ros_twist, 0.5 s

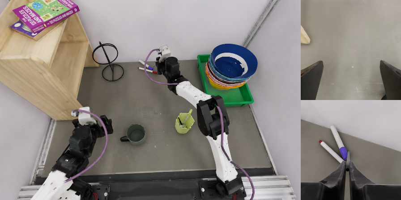R 654 -49 126, 91 36 -22, 37 -93 0, 4. L 293 239 144, 92 -2 -39, 5 -99 16, 86. Camera 12 7 834, 49 -1 -87, -3 -100 -1

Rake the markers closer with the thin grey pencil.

right_twist: {linear: {x: -0.042, y: -0.007, z: 0.085}, angular: {x: 0.03, y: -0.07, z: 0.00}}
right_gripper: {position: 0.000}
left_twist: {linear: {x: 0.000, y: 0.000, z: 0.000}, angular: {x: 0.00, y: 0.00, z: 0.00}}
left_gripper: {position: 0.086}
